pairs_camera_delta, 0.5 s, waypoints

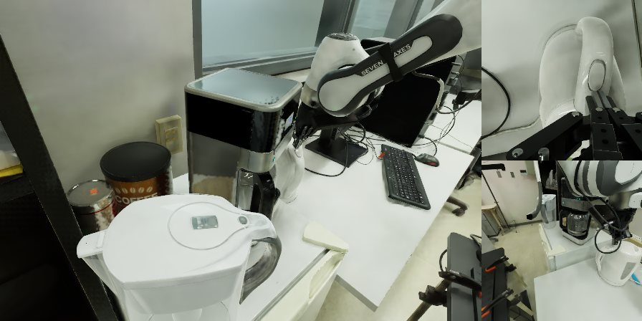R 183 -53 832, -15 70 70, -92 16 -36, 0. Camera 650, 7 -83 -55

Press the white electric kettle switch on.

position x=-2 y=+13 z=+9 rotation rx=-0.1 ry=+0.1 rz=+0.0 grip=+1
